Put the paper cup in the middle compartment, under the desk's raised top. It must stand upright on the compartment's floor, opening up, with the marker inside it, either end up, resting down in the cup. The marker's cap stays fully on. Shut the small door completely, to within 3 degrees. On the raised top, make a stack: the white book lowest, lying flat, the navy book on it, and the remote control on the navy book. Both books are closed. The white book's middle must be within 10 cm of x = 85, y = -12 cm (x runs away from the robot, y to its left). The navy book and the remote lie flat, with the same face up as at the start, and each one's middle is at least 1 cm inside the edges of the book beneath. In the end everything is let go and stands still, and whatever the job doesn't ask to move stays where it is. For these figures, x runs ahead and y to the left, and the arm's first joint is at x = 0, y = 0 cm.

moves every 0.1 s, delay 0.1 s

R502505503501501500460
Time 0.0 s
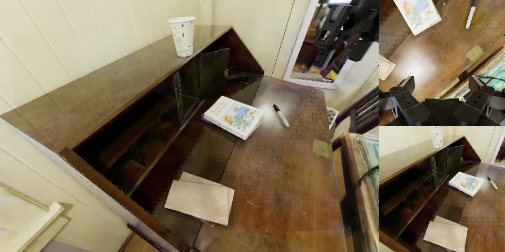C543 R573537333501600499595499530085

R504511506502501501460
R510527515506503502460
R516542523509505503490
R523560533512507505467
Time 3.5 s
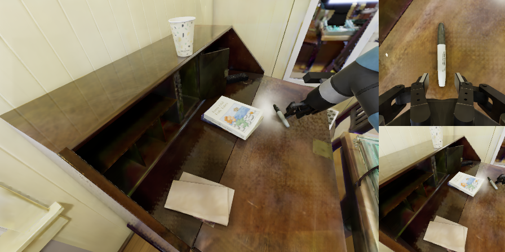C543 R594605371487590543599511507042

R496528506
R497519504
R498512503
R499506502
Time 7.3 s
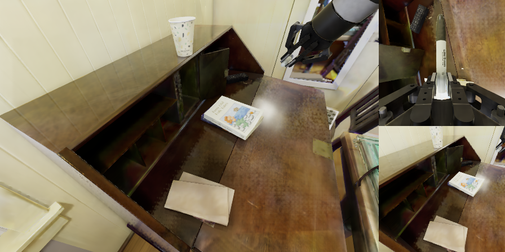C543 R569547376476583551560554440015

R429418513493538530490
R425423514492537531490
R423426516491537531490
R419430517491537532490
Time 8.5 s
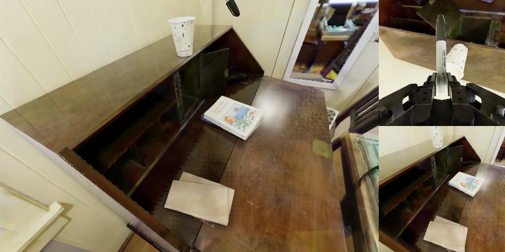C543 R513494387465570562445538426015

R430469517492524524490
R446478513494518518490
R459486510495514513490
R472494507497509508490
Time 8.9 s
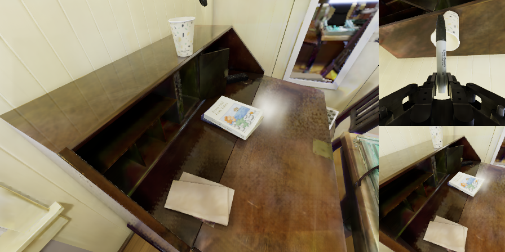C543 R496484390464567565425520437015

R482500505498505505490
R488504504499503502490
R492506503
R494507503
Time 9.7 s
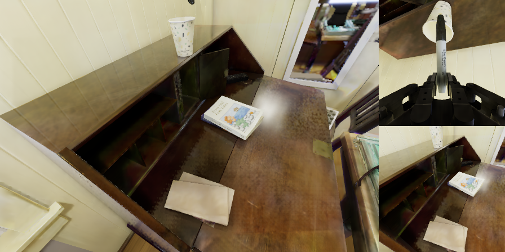C543 R491483392464566566420514442015

hold
hold
R501498500
R501498499
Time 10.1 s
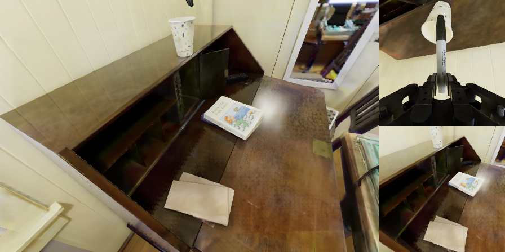C543 R490484392464566566420514442015

R501498499
R501498499
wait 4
R498499505501499501490
R495499510502499502490
R486500525505499504490
R478502539507500505490
R473508548508500506490
R471514553509500507490
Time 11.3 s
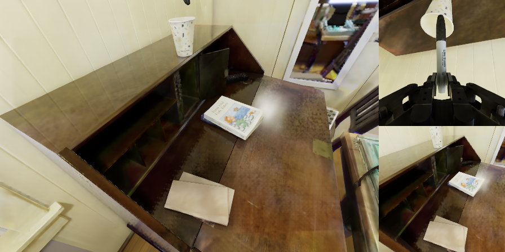C543 R488483396462563568420514442015

R479528543507500505490
R488541532505500504490
R498554520503500502490
R505564511
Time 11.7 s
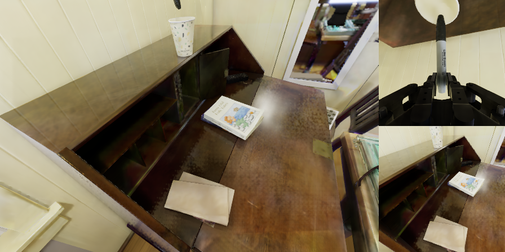C543 R483488406458555572419514443015

R508567506
R510568503
R510561501
R510555500
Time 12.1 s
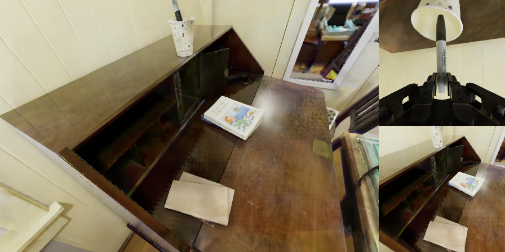C543 R484501407458555572419514443015

R509545499
R508537499
R505526500
R504518501
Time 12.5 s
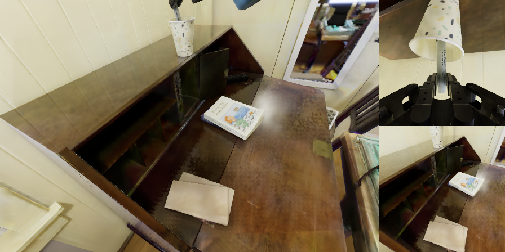C543 R486511407458555572419514443015

R502512501
R501509502
R501507502
R501506502
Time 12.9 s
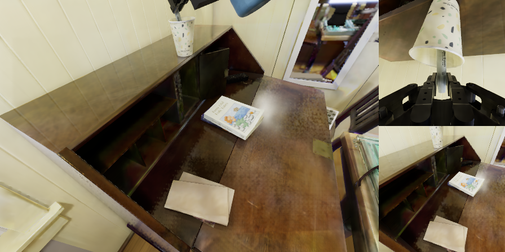C543 R487513407458555572419514443015

R501506502
R500505502
R500504501
R499503501
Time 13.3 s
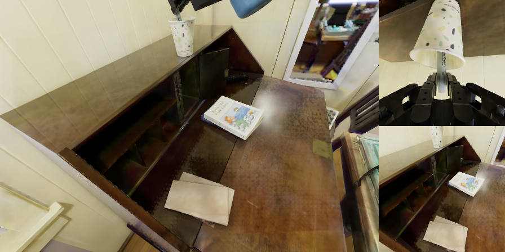C543 R487514407458555572419514443015

hold
hold
hold
hold
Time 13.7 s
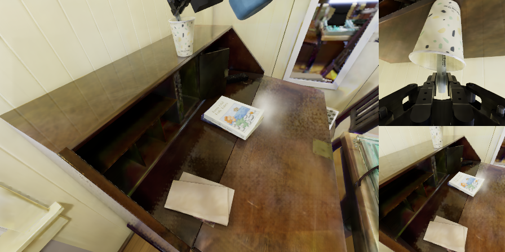C543 R487515407459556572419514443015

R500498499
R500498499
R500498499
R500498499
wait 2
R500498499500500500519
R500498499500500500519
R500498499500500500519
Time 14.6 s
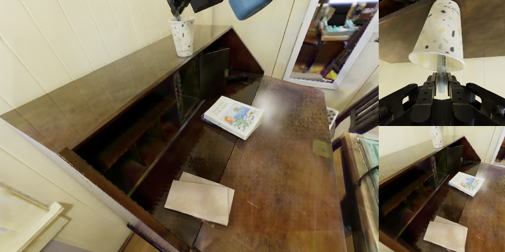C543 R487515407459556572419514443015

R500498500500500500519
R504495496500500500516
R507493492
R516491495496500504500
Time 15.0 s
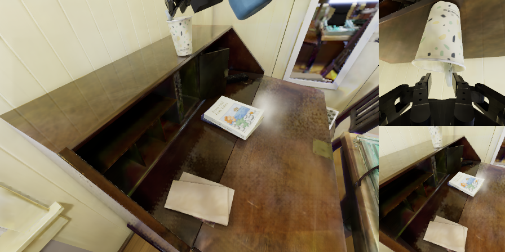C543 R487515407459556572419514443034

R525491499493500507500
R534493509488500511500
R540495517484501513500
R535502520485501512500
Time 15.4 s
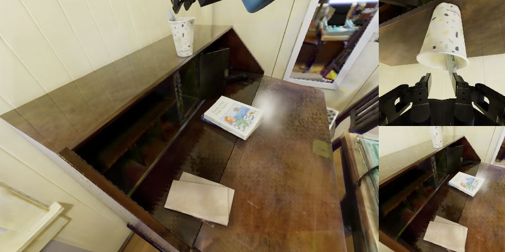C543 R491513407456557569419507442034

R528509519487501510500
R516517515491500507500
R507524512494500505500
R502524509497500503500
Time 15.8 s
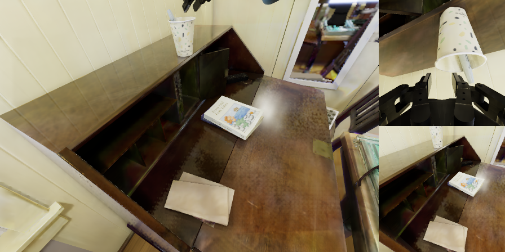C543 R498515411451561563418494443034

R498524507
R498521506
R499517504
R499513503
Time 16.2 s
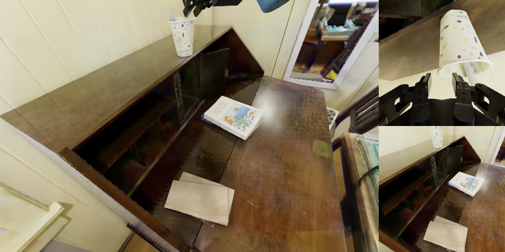C543 R498518413450560562419491443034

R500510503
R500509502
R500509502
R501508502
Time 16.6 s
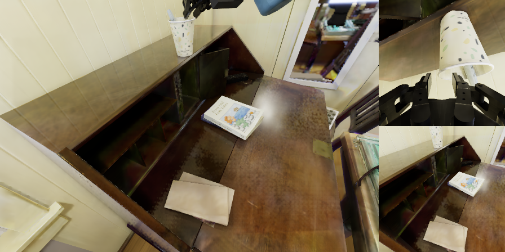C543 R498520413450560562419491443034

R501506502
R501503501
hold
hold
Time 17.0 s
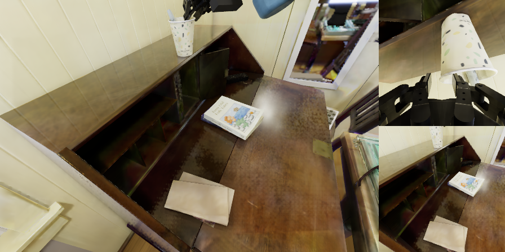C543 R498522413450561561418491443034

hold
hold
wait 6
R500498500500500500466
R500498500500500500466
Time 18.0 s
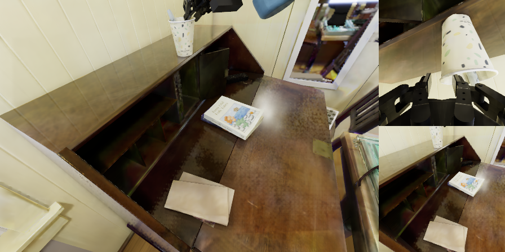C543 R498522413450561561418491443034

R500498500500500500466
R500498500
R500498500500500500476
R500498500500500500490
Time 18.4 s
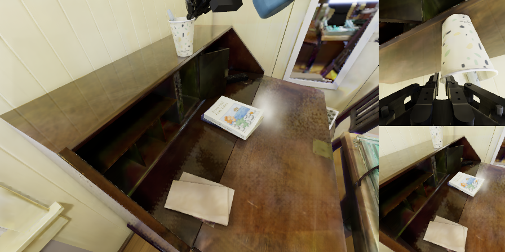C543 R498522414450562561418491443006

R500498500500500500494
R500499499500500500494
R501492499501500500494
R502486498
R510481491
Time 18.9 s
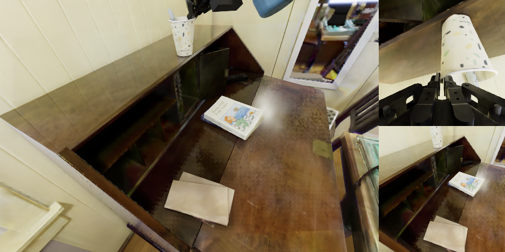C543 R498521414450562561418491443006

R518477484
R535481470
R550487457
R558498450
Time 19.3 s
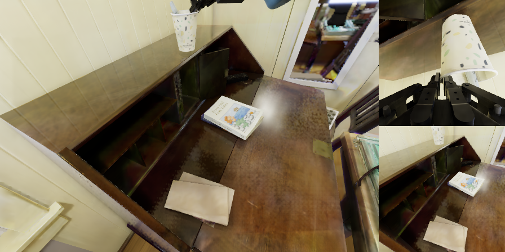C543 R502517410450561562418492443006

R560507448
R548527457
R535545468
R519569481
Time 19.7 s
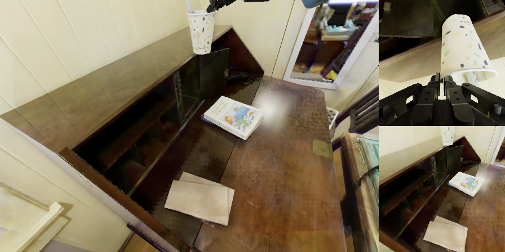C543 R515518399450561562418492443006

R507587492
R498599499
R493610503
R490613505
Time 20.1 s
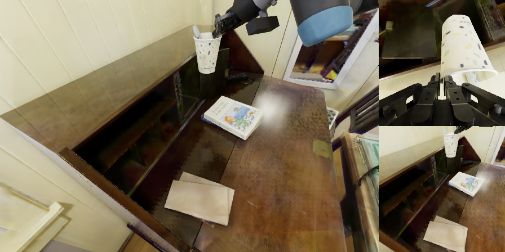C543 R517535396450560562419492443006

R488614506
R480601511
R472587515
R462570521
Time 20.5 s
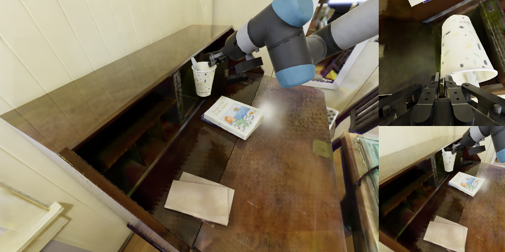C543 R514559398450560562419492443006

R454556526
R450544529
R449536530
R450529529
